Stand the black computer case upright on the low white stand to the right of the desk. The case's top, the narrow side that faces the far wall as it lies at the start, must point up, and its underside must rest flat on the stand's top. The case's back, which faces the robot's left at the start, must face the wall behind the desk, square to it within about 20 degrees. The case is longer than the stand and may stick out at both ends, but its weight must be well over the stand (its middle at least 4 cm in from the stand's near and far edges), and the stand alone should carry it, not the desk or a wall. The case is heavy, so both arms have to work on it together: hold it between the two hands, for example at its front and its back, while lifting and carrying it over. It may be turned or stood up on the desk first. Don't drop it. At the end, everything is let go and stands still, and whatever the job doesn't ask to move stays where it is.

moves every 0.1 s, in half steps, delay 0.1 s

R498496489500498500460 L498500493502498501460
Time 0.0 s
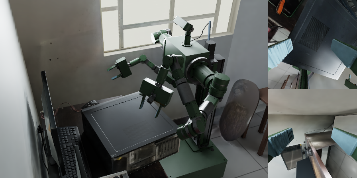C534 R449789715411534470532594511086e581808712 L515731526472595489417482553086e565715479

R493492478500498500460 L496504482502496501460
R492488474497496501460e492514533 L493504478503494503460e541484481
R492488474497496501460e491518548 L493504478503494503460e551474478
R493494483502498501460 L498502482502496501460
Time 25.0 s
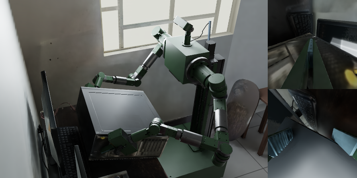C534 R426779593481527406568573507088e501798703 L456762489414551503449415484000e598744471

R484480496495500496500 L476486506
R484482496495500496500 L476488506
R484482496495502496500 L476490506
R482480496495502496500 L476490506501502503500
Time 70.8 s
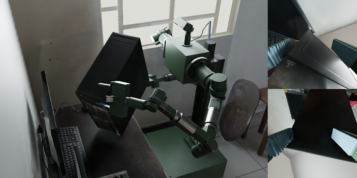C534 R494760645447465423580510440087e603803743 L454699522417514554511409540089e581737474

R509492512 L502492518
R509492516 L503492522
R508492520 L502492529
R507492522 L502492530504502499500
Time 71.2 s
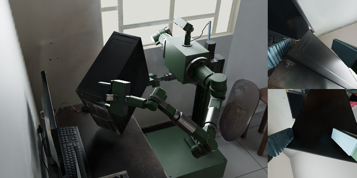C534 R494760648446465423579511440087e605801744 L454698525417514554511409540089e581737474

R508492524 L502492530
R510492525 L502492530
R508492524 L504492531
R509494522 L504490531
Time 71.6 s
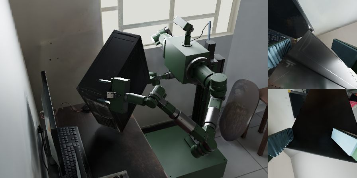C534 R495760654446465423579510440087e607800748 L454698531417514554511409539089e580737474

R509494522e518486509 L504490531502502501500
R511492523499500502500e519484507 L504490531
R511492523 L502490530
R511492523 L502492530
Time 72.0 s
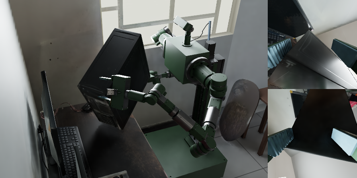C534 R496760659446465424579510439087e610797751 L455698536418514555511409539089e579736474

R511492523501502504500 L504492531504502501500
R511492523 L504490531
R509492522 L504490531
R509492522 L504492531
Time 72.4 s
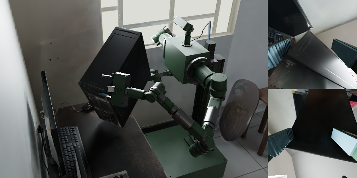C534 R497760664445465424578511438087e613794753 L455698542418514555511409539089e578735475

R511492523 L504490531502504501500
R511492523 L504490531
R511494523 L504490531
R513492524501502504500 L504492531
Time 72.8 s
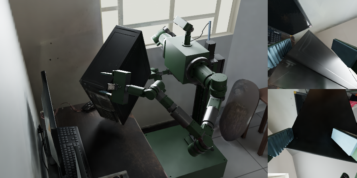C534 R498760669445465424578510438087e615792756 L455698547419514556511409539089e576735475

R513492522 L504490531
R513492522 L506490530
R513492522 L506490530504504501500
R516492521 L506490530
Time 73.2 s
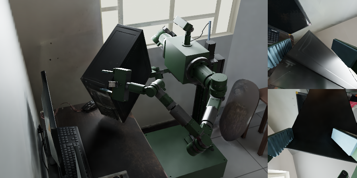C534 R500760674444465425577511437087e619787758 L456698553419514557511409539089e574734476

R516492521499502502500e523474500 L506490532
R518492521e526472499 L506490530
R518492521 L506490530
R515492523 L506490532504504501500
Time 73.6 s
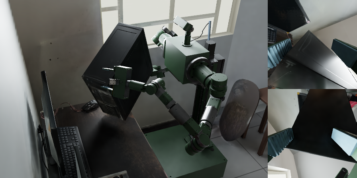C534 R502759679443465426577510437087e623782760 L456698558419514557512409539089e572734477

R516492521501502504500 L506488530
R516492521 L508490531
R518490521 L508490531
R518490521 L506490530502504501500
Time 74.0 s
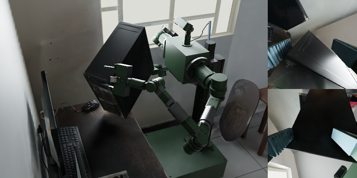C534 R504759684442466426576510436087e627777761 L457698563420514558512408538089e570733478

R516492521501502504500 L506490532
R517492519e519472494 L506488532
R517492519 L506488530
R516492521499502504500 L506490530504504501500
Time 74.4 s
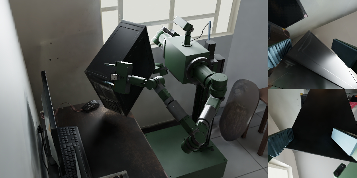C534 R507759689441466427575510435087e630772761 L458697569421514559512408538089e568733479

R518490521 L506490532
R516490521 L506490532502504501500
R514492520501502503500 L504492531
R514492520 L504490531503504503500
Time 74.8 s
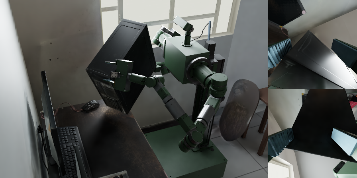C534 R509759694440466428574510434087e633767762 L458697574422514561513408538089e565732480

R514492520501502504500 L503490533
R514492520 L501490532502504501500
R513492517499502504500 L499490532
R511490517 L497490531504504501500
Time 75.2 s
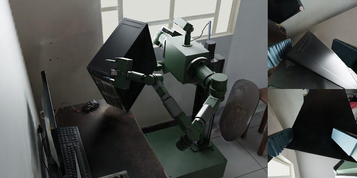C534 R511759698439466429573510432087e635762762 L458697580423514562514409538089e561732482

R508490518501502504500 L497490531504504501500
R508492518501504504500 L495490530504504501500
R508492518e508488484 L495490530502506501500
R507492517 L495492530
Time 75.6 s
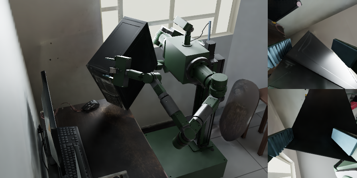C534 R512759702437466430572510431087e637759762 L457697585424514563514408538089e557732485

R507492515501502504500 L495490530e477506517
R510492514 L496490528504504501500
R507492509501502504500 L499490521504504501500
R506492506e506496477 L498490518
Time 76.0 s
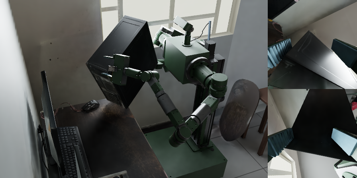C534 R513759706436466431570510430087e638757760 L455697590425514565515409538089e553732488

R507492509501502504500e508496473 L496492522504504501500
R507492509 L499492521
R505492508 L500490519
R505490508499502504500 L500490519502504501500
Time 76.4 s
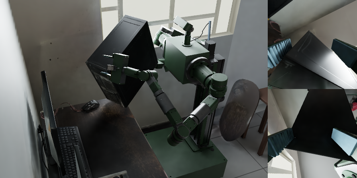C534 R513759708435466432569510429087e639756757 L454697593426514566516408537089e551732490

R506490506e506496479 L500490519
R507492505e504498478 L498490516
R504492506501502504500 L500490517
R505492504 L501490515504504501500
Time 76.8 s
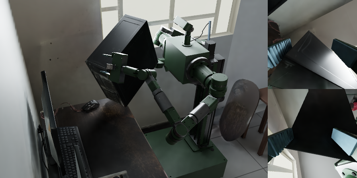C534 R514759710434466433569510428087e640755754 L453697595427514567516409538089e549732491

R505492504 L499490515
R505492504 L500492513
R505492504e503500480 L502492513
R506492502501502504500e502500475 L502490513
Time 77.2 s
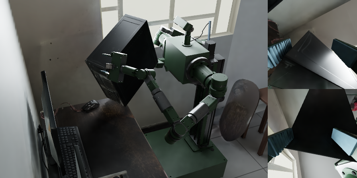C534 R514759711434466433568510427087e640755753 L452697597428514567517409537089e548732492

R506492500 L503490510
R504492501 L503490510
R504490501 L503490510504504499500
R504492501 L501492509
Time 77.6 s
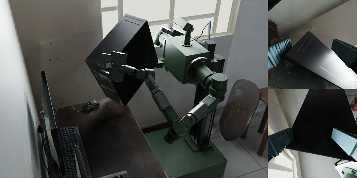C534 R515759712433466434567511427087e640755751 L452697598428514568517409537089e547732493

R504492501e502502484 L503490510
R506490502e500502481 L502490511
R506492502 L502492511
R504492499 L503490510
